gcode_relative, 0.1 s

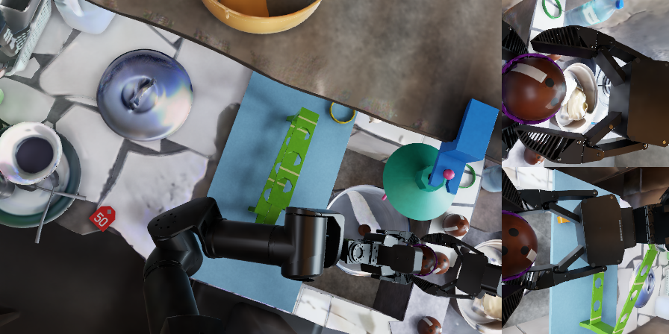R 315 -165 419, 1 75 -67, 100 1 3, 76. L 314 -174 392, 18 -85 -50, -98 -19 -3, 60. Camera 217 299 1380, 16 -7 -98, 33 -94 12

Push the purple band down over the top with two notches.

T1 G91 G1 X0.0 Y0.1 Z-0.5 A0.0 B0.0 C0.0 S81.9
T2 G91 G1 X0.0 Y0.0 Z0.0 A0.0 B0.0 C0.0 S18.7
